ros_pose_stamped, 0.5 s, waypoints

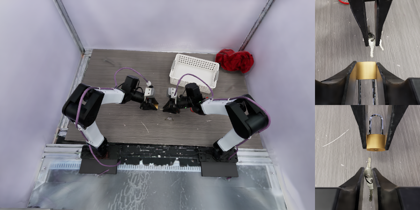R 234 -23 82, 3 93 -37, 100 -4 -2, 15. L 249 25 87, -11 -93 -34, -99 12 -1, 30. Camera -192 26 909, 48 -1 -88, 2 -100 2
right_pose: {position: {x: 0.2342, y: -0.0225, z: 0.0821}, orientation: {x: -0.602, y: -0.568, z: -0.399, w: 0.395}}
right_gripper: {position: 0.0147}
left_pose: {position: {x: 0.2491, y: 0.0248, z: 0.0874}, orientation: {x: 0.542, y: -0.614, z: 0.383, w: 0.428}}
left_gripper: {position: 0.0298}

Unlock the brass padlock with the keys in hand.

right_gripper: {position: 0.0081}
left_pose: {position: {x: 0.2408, y: 0.0240, z: 0.0771}, orientation: {x: 0.538, y: -0.623, z: 0.361, w: 0.439}}
left_gripper: {position: 0.0000}
